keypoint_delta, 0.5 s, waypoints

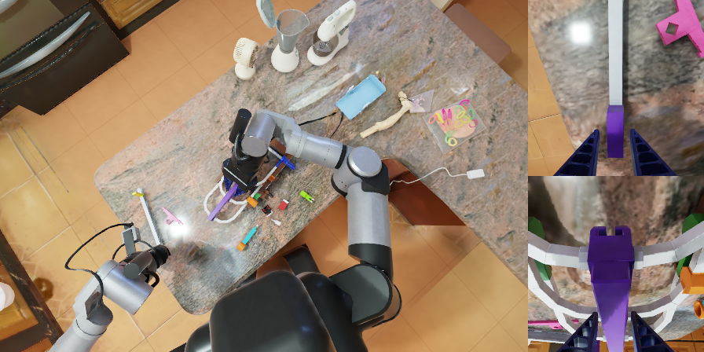R -105 891 101, -32 86 -40, 78 0 -62, 28. L -345 904 -95, -12 97 20, 91 3 41, 28. Camera 960, 0 99 17, 100 0 0

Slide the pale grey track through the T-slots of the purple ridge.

R500500500497500503504500497 L499516502504501500496501497
